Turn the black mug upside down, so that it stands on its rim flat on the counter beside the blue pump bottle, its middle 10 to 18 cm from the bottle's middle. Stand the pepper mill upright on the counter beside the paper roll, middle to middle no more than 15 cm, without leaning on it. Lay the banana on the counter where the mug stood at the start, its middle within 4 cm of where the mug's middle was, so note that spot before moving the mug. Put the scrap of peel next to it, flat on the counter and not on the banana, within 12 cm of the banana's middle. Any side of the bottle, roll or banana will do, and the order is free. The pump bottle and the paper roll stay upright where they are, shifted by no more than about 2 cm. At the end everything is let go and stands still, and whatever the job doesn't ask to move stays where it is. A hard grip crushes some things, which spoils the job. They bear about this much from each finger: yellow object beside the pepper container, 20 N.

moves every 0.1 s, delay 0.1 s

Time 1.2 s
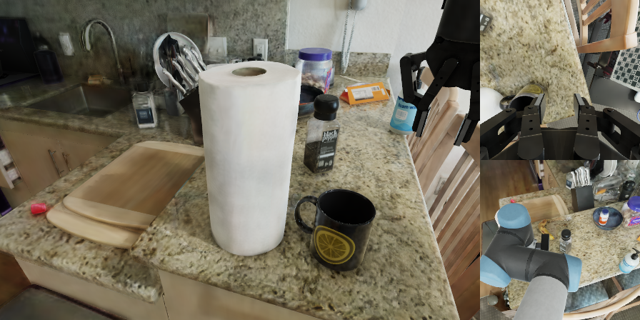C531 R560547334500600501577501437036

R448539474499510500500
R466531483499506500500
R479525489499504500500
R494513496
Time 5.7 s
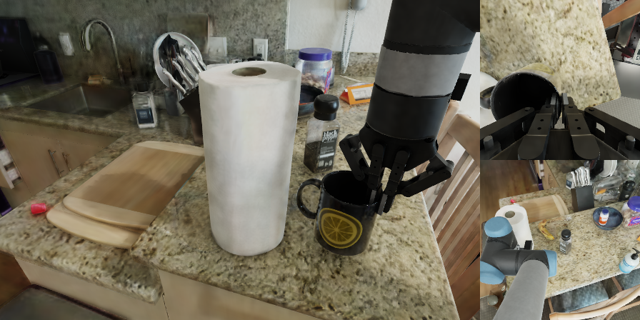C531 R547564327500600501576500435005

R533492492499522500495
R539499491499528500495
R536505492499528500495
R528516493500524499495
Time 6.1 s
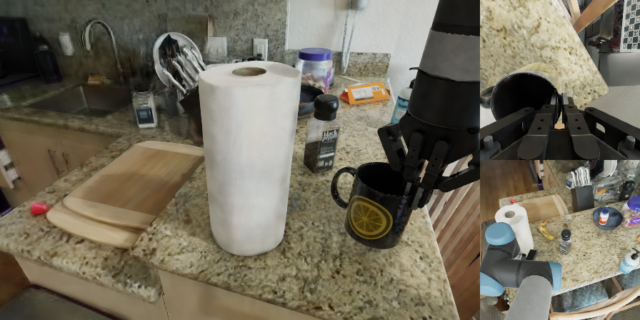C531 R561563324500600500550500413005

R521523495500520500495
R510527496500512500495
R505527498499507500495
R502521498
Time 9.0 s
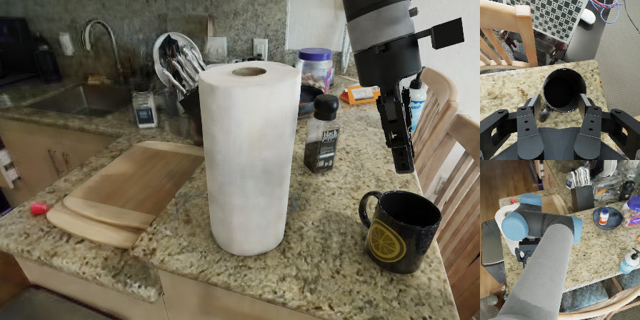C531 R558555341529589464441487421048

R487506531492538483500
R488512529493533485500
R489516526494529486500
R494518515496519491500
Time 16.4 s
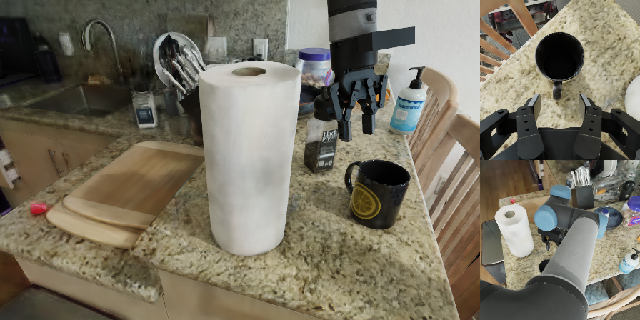C531 R554561370514596474411500453047

hold
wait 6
R502507498500502500500
R505514497
R507524495500505500500
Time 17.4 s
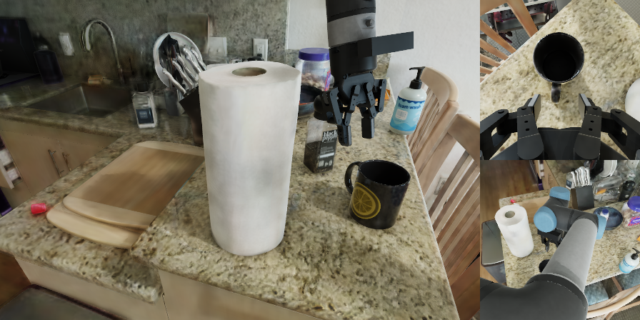C531 R554565369514596474411500455047

R508530494500506500500
R506530493500506500500
R505526494
R503517497
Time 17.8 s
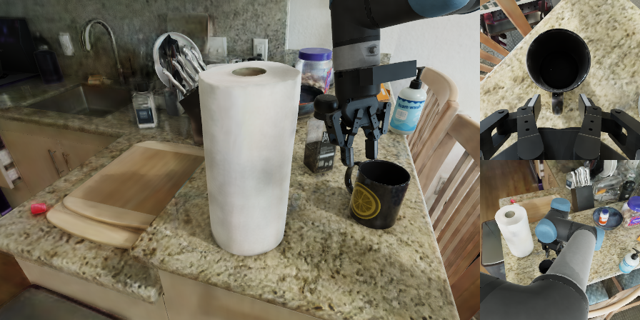C531 R556574366512596473409500459047

R502512498
R501505500500500500460
R501502500500500500460
R501499501500500500460
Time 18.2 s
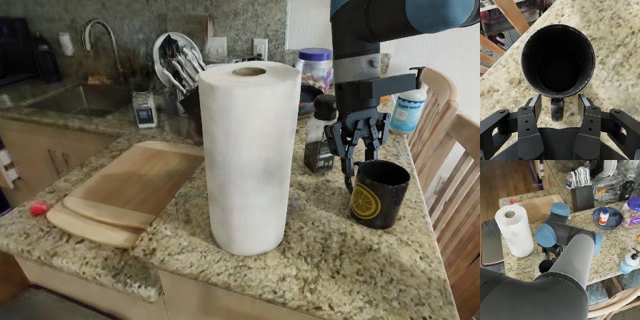C531 R556577366512596473409500459030

R501499501500500500470
R501499501500500500485
R500499501500500500485
R500491501500500500485
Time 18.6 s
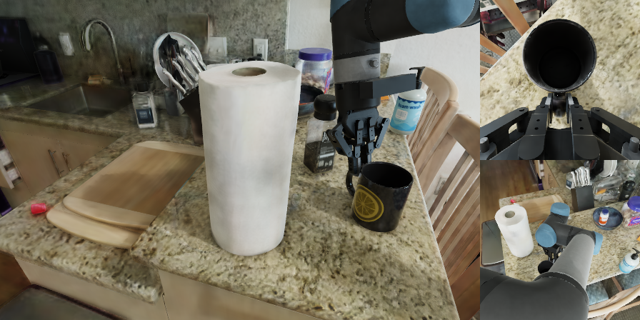C531 R557577366512595473409500459015

R500483501
R500475501
R500474502
R500481502
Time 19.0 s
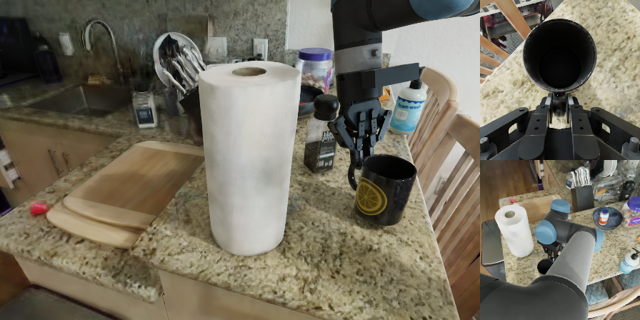C531 R557570366513595472409500459015

R499490502
R499496502
R499496502
R500496502
R500496502
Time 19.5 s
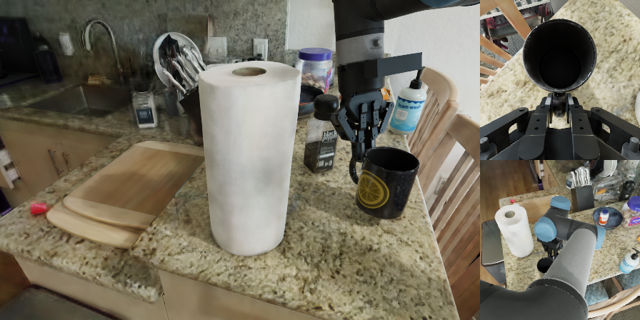C531 R557569366513595472409500459015

R500497501
hold
hold
hold
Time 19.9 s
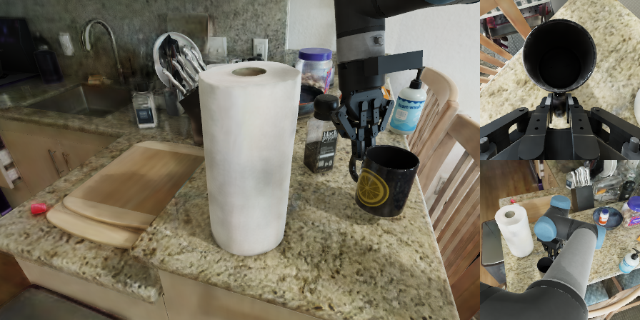C531 R557568366512595473409500459015

hold
R503495505502501500490
R507491509504502500490
R518487523511505500490
R527486533517507501490
R535486541526510501490
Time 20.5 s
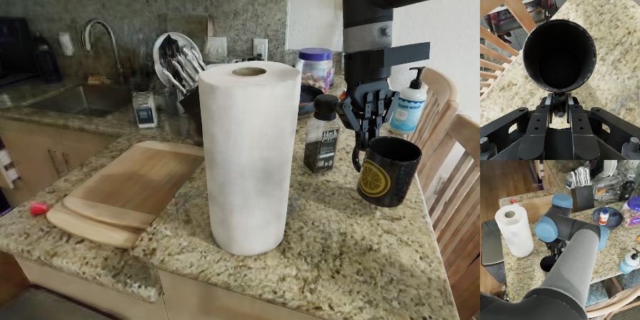C531 R562564373511598484407505464015

R537487540530511501490
R535488538535513501490
R532489536536514501490
R527491534538515501490
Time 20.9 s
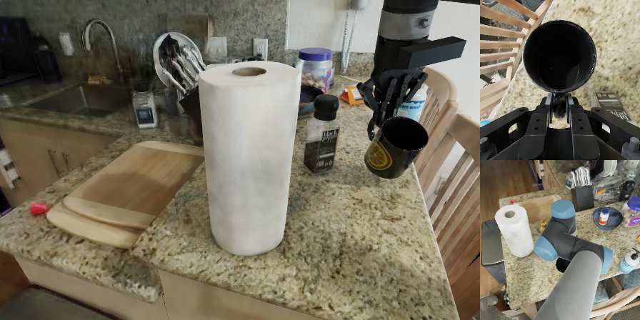C531 R574559388510597524403514483015

R525493534538515501490
R519496534539515501490
R516500535539515501490
R510504536537514501490
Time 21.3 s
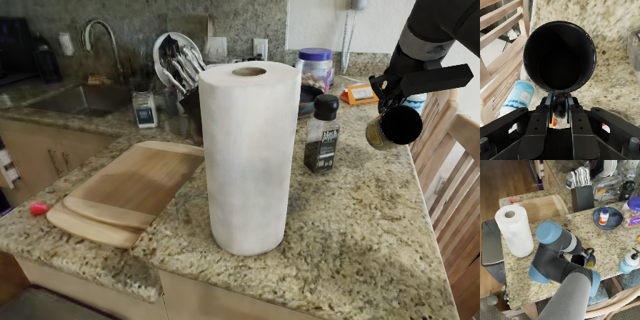C531 R582555401517574565402515510015

R507507537535513501490
R504513535529511501490
R503516534526510501490
R502523528519507500490
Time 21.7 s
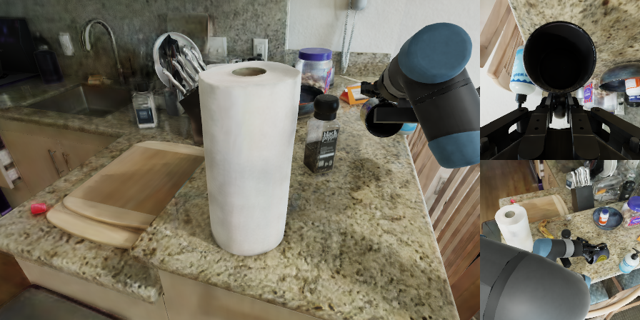C531 R584558415528543586404505529015

R500528523515506500490
R500529512508503500490
R500528505505502500490
R500521499
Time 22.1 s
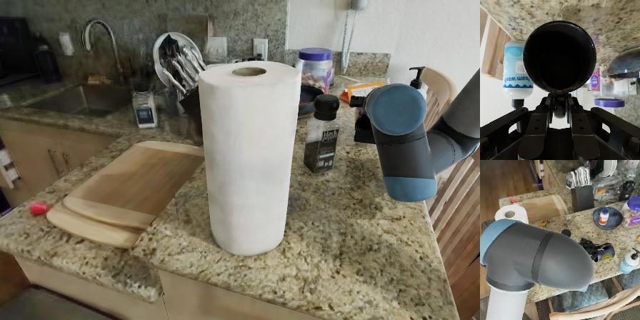C531 R584566421533530590406500534015

R500516499
R499509499500500500514
R499506499500500500508
R500504500495500501508
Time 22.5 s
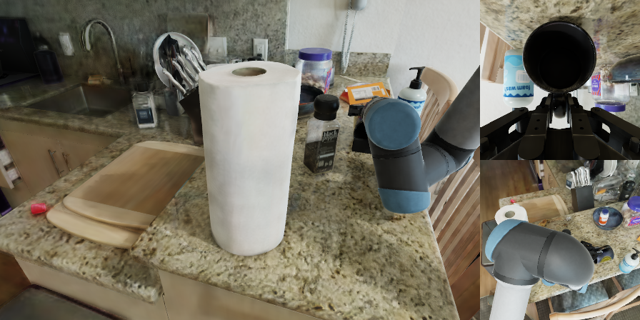C531 R584570421533530590406500535023

R501503501491500502500
R502501504480500507500
R503500506473500510500
R504499507462500515500
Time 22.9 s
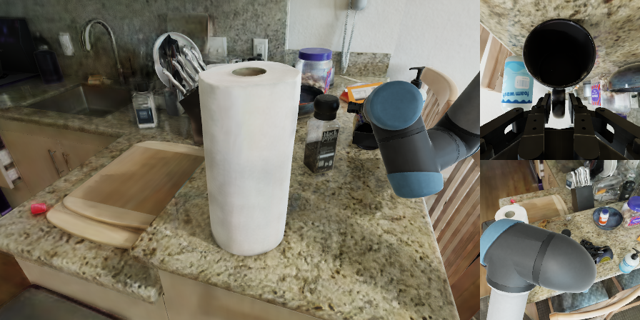C531 R585570423530550581406501535023

R504499508457500516500
R505498509453501518500
R505498509452501518500
R505499510452501518500
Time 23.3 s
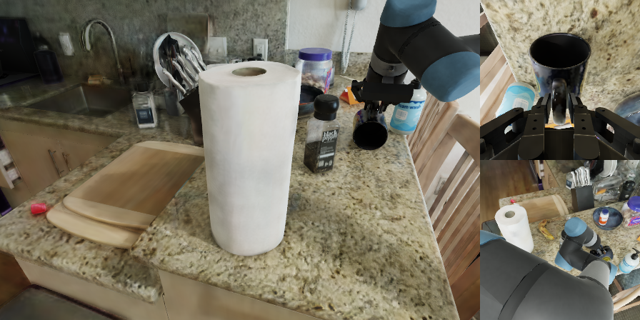C531 R586569426513593533406501534023

R504500510453500518500
R504502510454500517500
R504504510453500517500
R504505509458500515500
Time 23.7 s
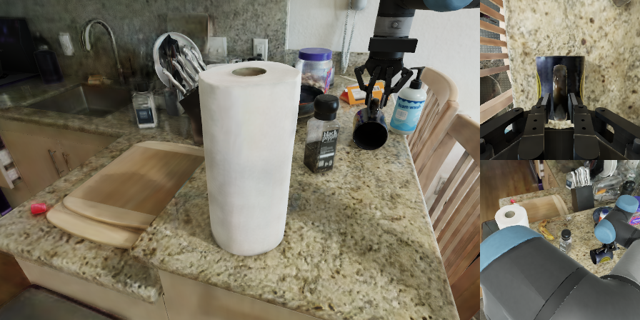C531 R587569430492597475406501534023

R503505509463501514500
R502506506475501510500
R501506504482500506500
R501506501492500503500
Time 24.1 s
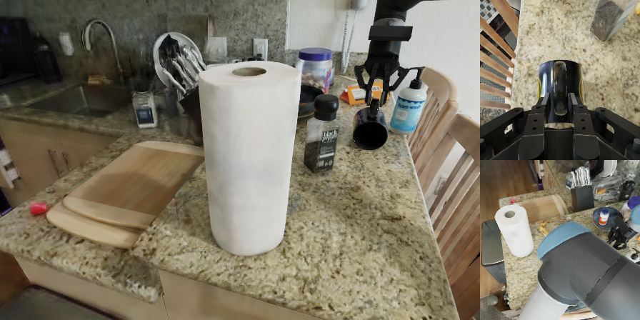C531 R588569432481584449406500534023

R500505500496500501500
R500505499
R500504499
R500504500
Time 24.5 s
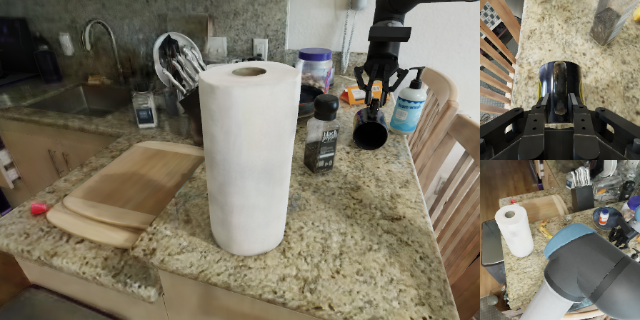C531 R588569432480582446406500534023

R500504500
R500504500
R500503499
R500502499
hold
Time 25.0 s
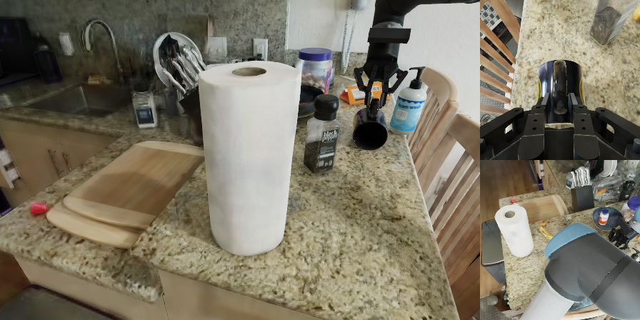C531 R588570432480582446406500534023

hold
hold
R500500500500500500477
R500500500500500500477
R500496498503500499478
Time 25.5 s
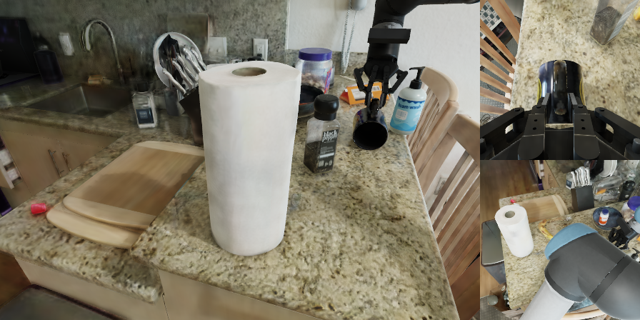C531 R588570432480582446406500535015

R499491497506500498485
R497483492516500494485
R495476488524500491485
R493475481533500488490
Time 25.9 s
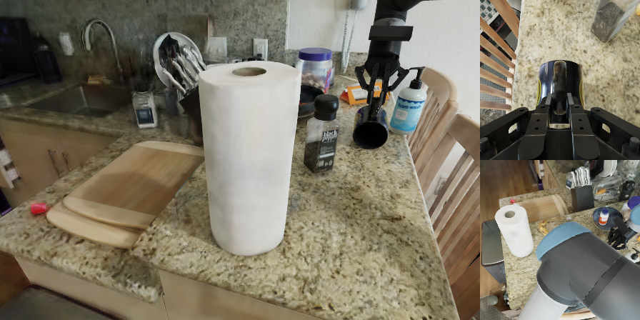C531 R588567430486590460406501535015

R492477480537499487490
R491486478540499485490
R491492479541500485490
R491500480541500485490
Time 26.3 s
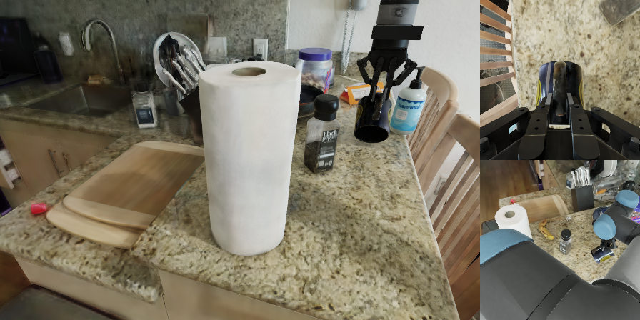C531 R585563422504600506406501534015

R491503480541500486490
R492508482539500486490
R493512484538500487490
R495516489532500489490
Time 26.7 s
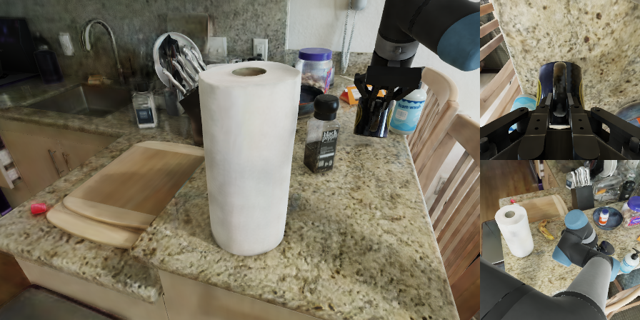C531 R582567415520583553406501535015

R496518490528499491490
R497517494520500493490
R497516495516500494490
R498511498509500496490
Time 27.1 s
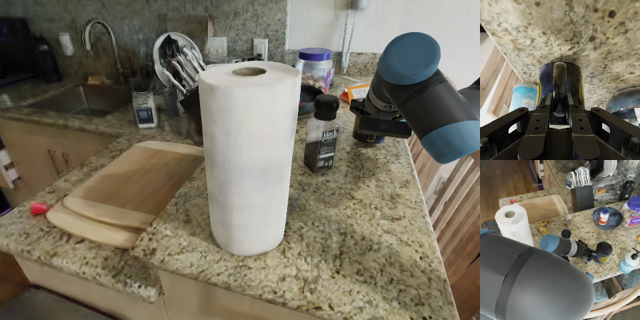C531 R581574413528562574406500535015

R499509499505499498490
R499503500
hold
R499498500501500500523
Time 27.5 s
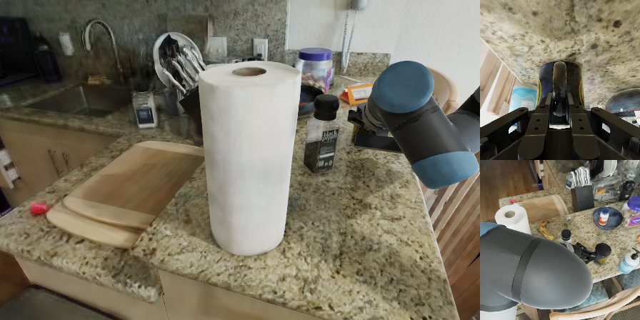C531 R581576412528558576406501534015

R499498500501500500523
R499498500501500500523
R500499500500500500514
hold
